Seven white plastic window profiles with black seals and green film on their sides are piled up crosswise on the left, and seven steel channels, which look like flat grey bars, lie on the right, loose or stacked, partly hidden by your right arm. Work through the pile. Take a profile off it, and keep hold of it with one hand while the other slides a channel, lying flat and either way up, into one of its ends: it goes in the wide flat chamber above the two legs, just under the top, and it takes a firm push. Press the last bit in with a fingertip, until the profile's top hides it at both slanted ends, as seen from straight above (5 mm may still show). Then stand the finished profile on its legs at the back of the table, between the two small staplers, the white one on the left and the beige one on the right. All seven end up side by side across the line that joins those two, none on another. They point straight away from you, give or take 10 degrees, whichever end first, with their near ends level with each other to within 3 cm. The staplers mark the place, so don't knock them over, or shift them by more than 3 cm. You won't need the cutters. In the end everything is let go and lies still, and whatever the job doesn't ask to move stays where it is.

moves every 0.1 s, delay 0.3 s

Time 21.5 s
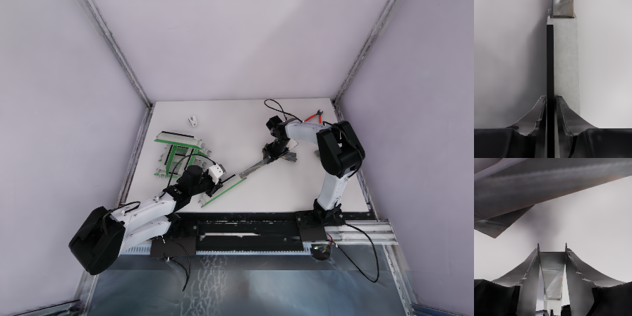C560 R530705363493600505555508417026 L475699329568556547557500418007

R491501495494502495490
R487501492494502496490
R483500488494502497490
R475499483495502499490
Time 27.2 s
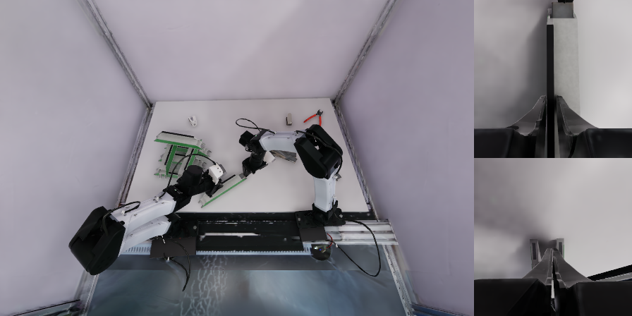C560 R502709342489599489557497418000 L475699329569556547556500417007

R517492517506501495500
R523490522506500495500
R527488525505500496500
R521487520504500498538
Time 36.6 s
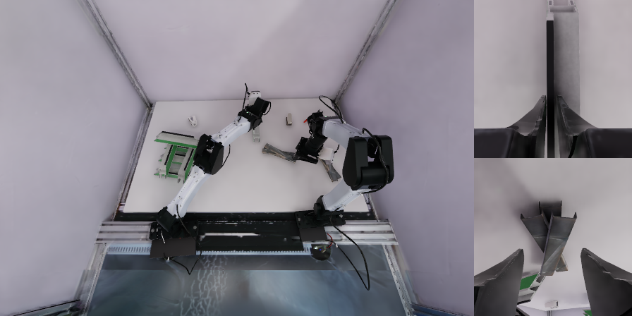C560 R565696365494600501458498409059 L513696425499557582600498503007

L487515500498496505493
L486515499497496505493
L486515499497496505514
L486515499497496505513
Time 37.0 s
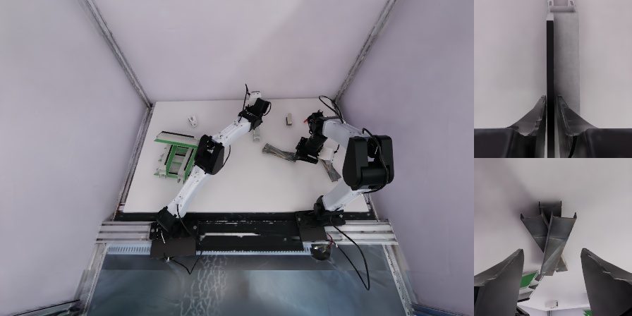C560 R565696365494600501458498409059 L514697426499556583600497503007

L487514499497496505512
L489514497497497505500
L491513497496499504500
L493510497497500503500
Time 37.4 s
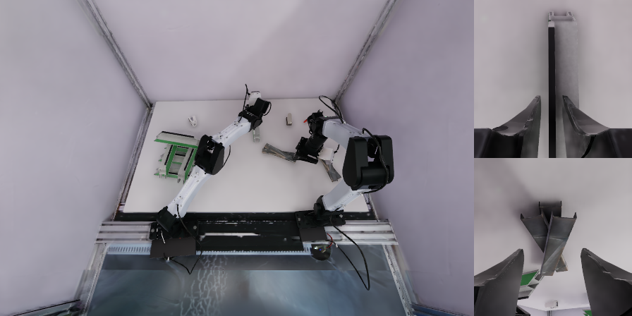C560 R565696365494600501458498409059 L513697426497556583600498505019

L495508498497500502500
L496491500500500500500
L498474501502500498500
L501458503505500496500
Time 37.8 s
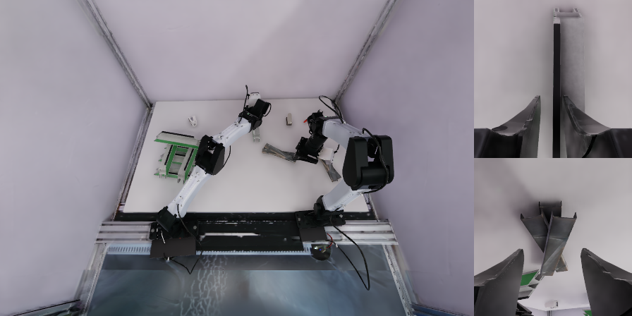C560 R565696365494600501458498409059 L512698426494556582600500507019

L503443504508500494500
L502436502509501493500
L499432499510501493500
L492431491509501493500
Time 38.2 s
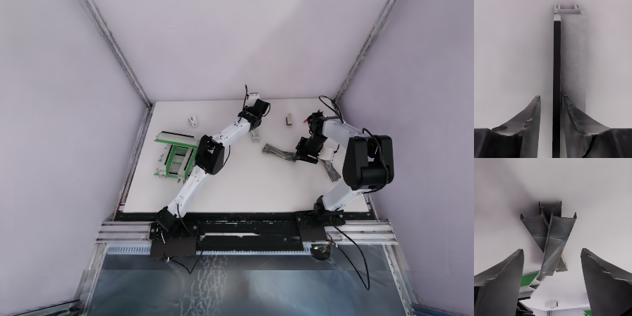C560 R565696365494600501458498409059 L510699426493558581600502507019

L488433487509501493500
L480436482509498493509
L476439480509496493509
L465443478507489494506
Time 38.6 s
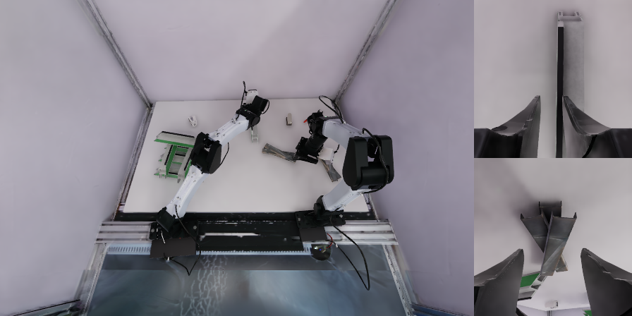C560 R565696365494600501458498409059 L507691423493557582600501508019

L456445478506481494500
L447447477505474494500
L438453472502470495500
L433459467499468496500
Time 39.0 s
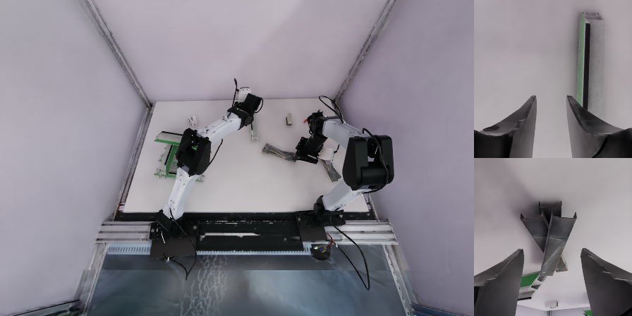C560 R565696365494600501458498409059 L498681416489556582599500514027

L431463464498467497500
L430466462497467498500
L430463461498467498500
L428464458499467498500
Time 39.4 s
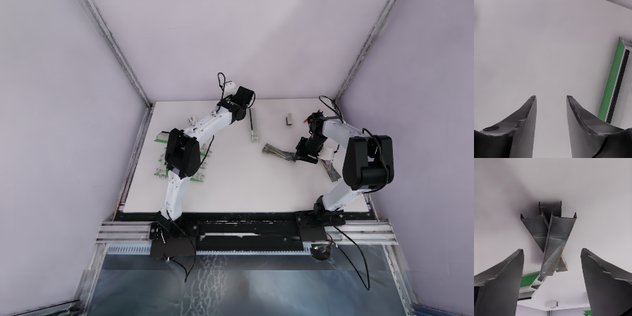C560 R565696365494600501458498409059 L478670409465557574590498544027

L426467453500467498500
L422474449500466498500
L421482446500467499500
L423491445498468500500
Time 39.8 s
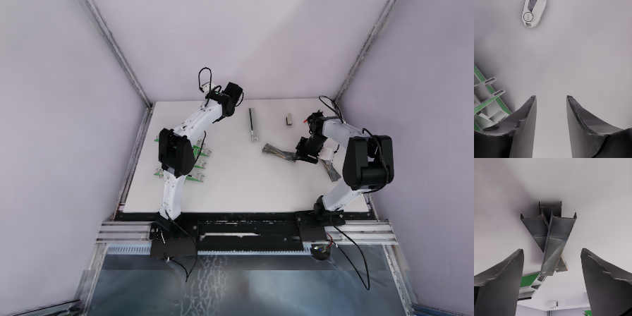C560 R565696365494600501458498409059 L460666402446560559574500567027

L426497446497470500500
L444498457498475500500
L459498464499480500500
L479499475500485500500
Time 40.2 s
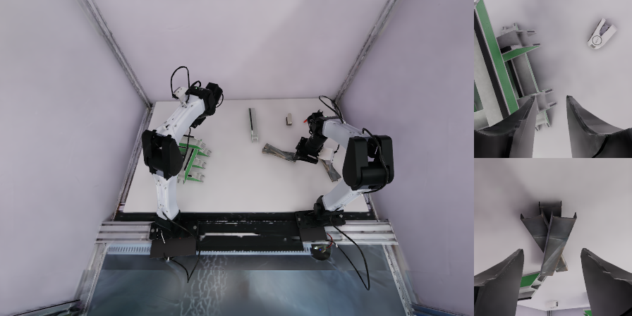C560 R565696365494600501458498409059 L436663390431562536547501588027

L490501481501488501500
L497499486500492501500
L500499489500495501500
L500498492
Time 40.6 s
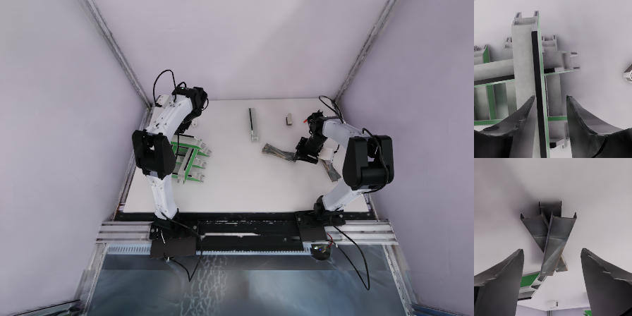C560 R565696365494600501458498409059 L423665382425563520527502596027

L501498494
L501498494
L501498495
L501498496
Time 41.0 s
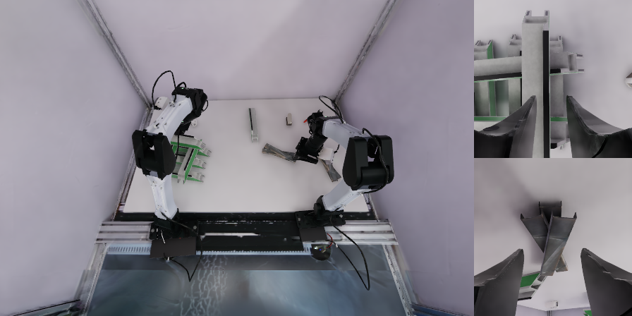C560 R565696365494600501458498409059 L422665381424563517521500598027

L500498497
hold
hold
hold
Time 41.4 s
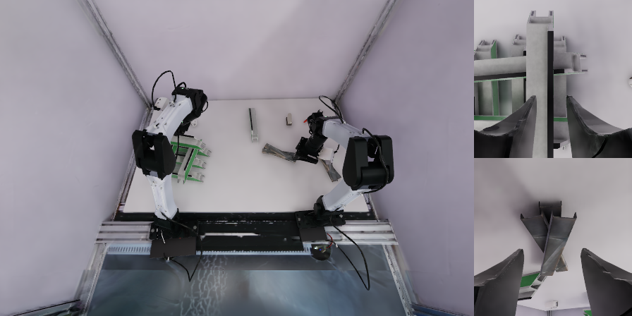C560 R565696365494600501458498409059 L422665379424563515520501598027

hold
hold
hold
hold
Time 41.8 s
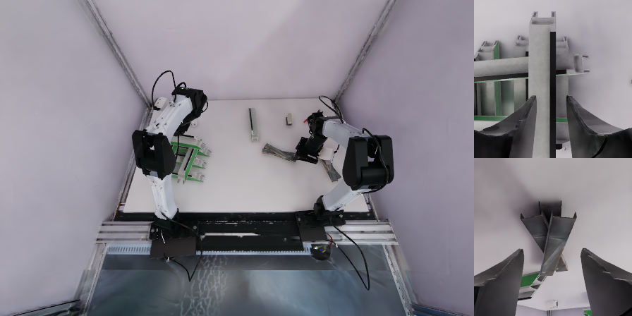C560 R565696365494600501458498409059 L422665379423562515520502598027

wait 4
R500510501 L503508504502501499500
R500521501 L505516507503501499500
R500526501 L504521505
R500527503 L502524500500501500500
R500520505 L500521497499500500500
R499516506 L499517495498500500500
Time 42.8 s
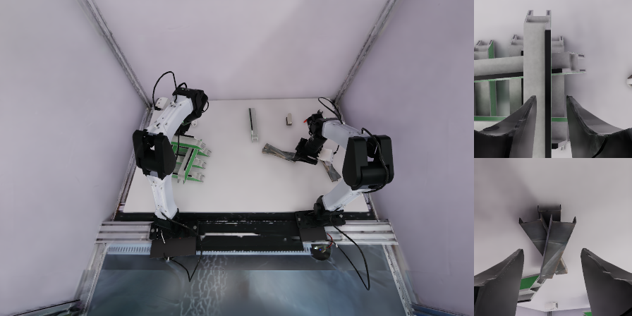C560 R565699364494600501458498409059 L423666380424562516521500598027

R499510505 L499511496
R499507504 L499508496
R500504503 L499505497
R500504501 L499505496
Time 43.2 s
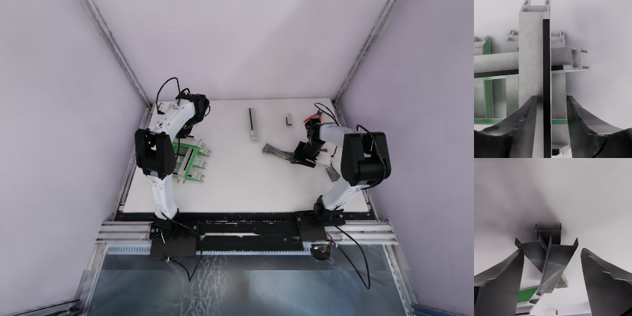C560 R565705364494600501458498409059 L423672380423562516521501598027

R500504500 L499505496
R500504500 L499504496
R500503500 L500504497
R500502500 L500504497
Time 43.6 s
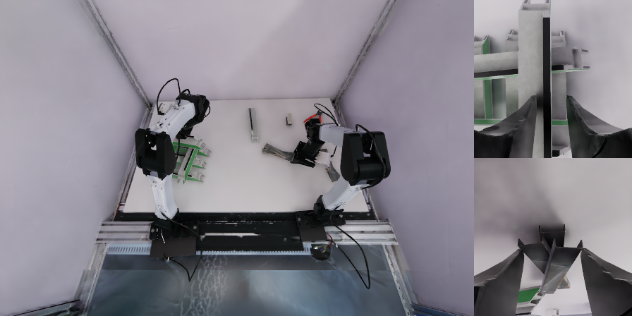C560 R565705365494600502458499409059 L423672380423562516522501598027

L501504497
L501504497
L502504498
L502504498
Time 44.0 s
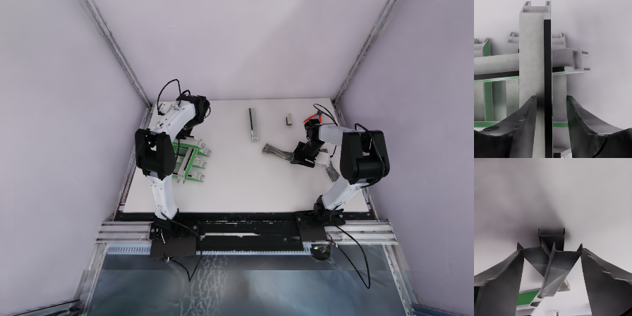C560 R565706365494600501458498409059 L422672380422561517522501598027

L502504498
L502504498
L502503498
L502503498
R500500500500500500460 L502503498498500499472
R500500500500500500460 L501503498499500499472
R500500500500500500460 L501502501500500499483
R500500500500500500474 L501503503501500499494
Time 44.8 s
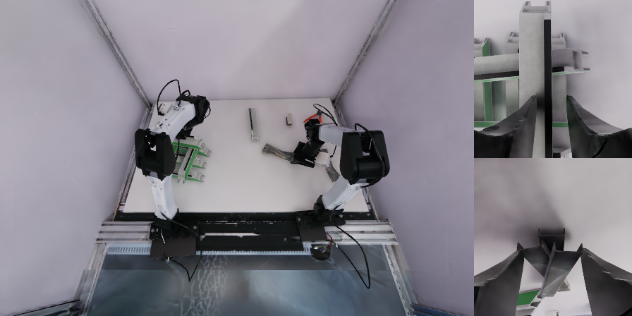C560 R565706365494600501458498409054 L422672379422561517522501598022

R500500500500500500475 L502503503501500499494
R500500500500500500475 L502503503501500499493
R500488500 L502493502
R500477500 L501483502
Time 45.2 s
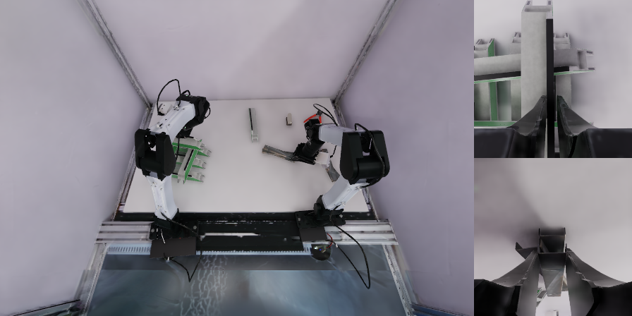C560 R565706365494600501458498409026 L422672379422561516522503598007

R500468502 L501476502
R500462503 L501470503
R500468501 L497472502502500503493
R500479498 L493474501502500506493
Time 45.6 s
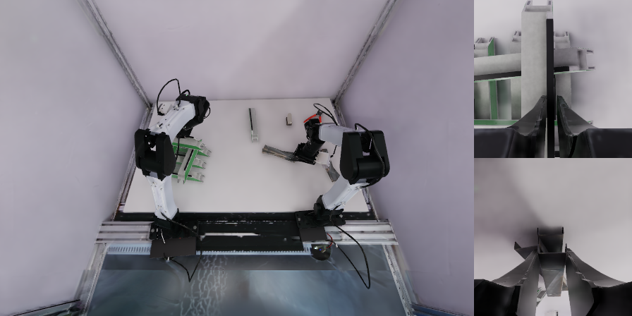C560 R565705365494600500458497409026 L423672379424563515522503598007

R500488497 L491477500502500507493
R500491499 L490477501503500507493
R500490501 L490477503504500507493
R500490502 L490477503504501507493
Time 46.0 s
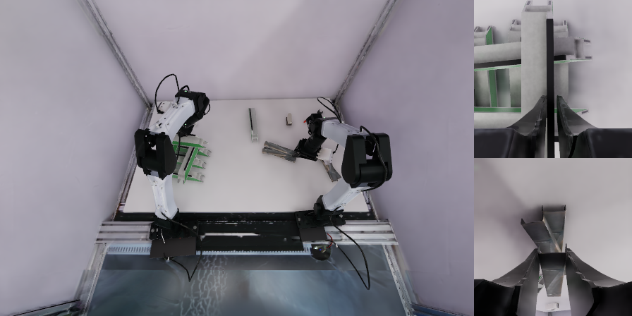C560 R565699366494600501458498409026 L425670379427567514521503598007

R500491502 L490479503504501507493
R500492503 L490483502503501508493
R500496502 L491486502503501507493
L492487502503500506493
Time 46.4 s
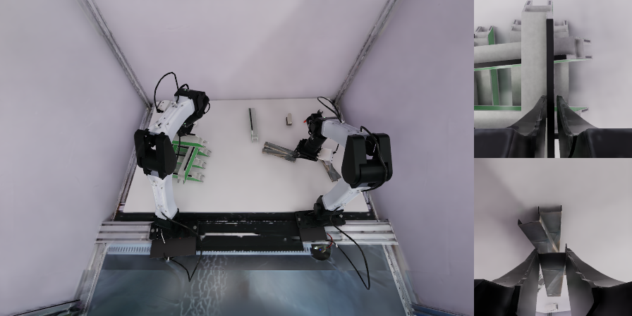C560 R565698365494600500458497409026 L425669379428568514521503598007

L494491502502500505493
L496493501502500503493
L498496501
hold
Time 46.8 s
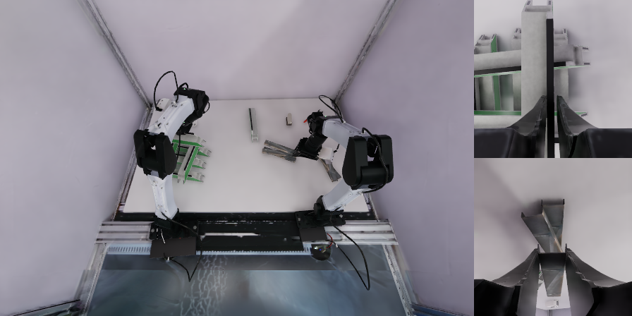C560 R565696366494600502458499409026 L424666379425564515522503598007

hold
hold
hold
L507500506502507499493
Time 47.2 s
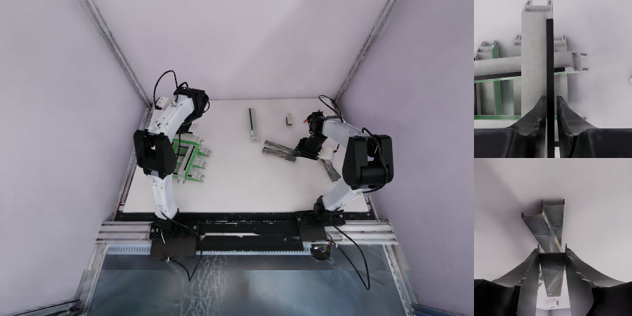C560 R565696366494600502458499409026 L423665379423562516522503598007

L513499512504513498493
L519498507504521498493
L525497501503526499493
L531497491501531500493
L535497486501533500493
L537500483501535499493
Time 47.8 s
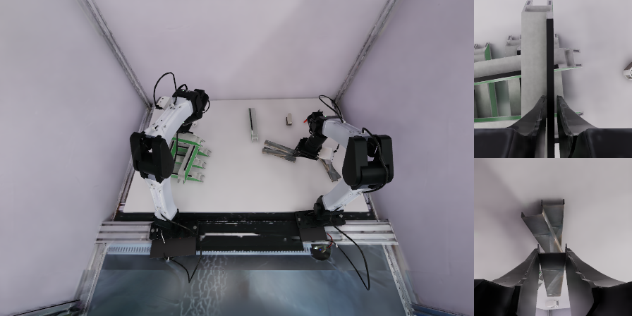C560 R565696366494600502458499409026 L425664380426562525531500595007

L538501482500535498493
L540503483500536497493
L543504484499536497493
L545508482499537496493
